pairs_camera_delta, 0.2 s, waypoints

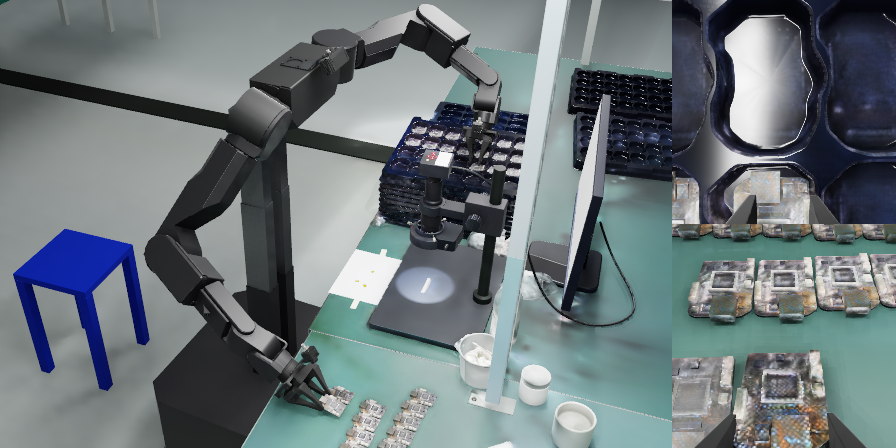R -28 382 1701, 77 64 -2, -44 50 -75, 37. L 395 -179 2227, -18 98 10, -94 -20 29, 22. Base. Camera 1295, 0 -83 -56

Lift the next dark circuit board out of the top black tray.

R: position x=+0 y=+1 z=+1 rotation rx=+0.1 ry=-0.1 rz=+0.0 grip=-37 | L: position x=+1 y=+0 z=-2 rotation rx=-0.1 ry=+0.1 rz=-0.1 grip=+1 | base forward=+0 left=+0 turn_left=+0.0
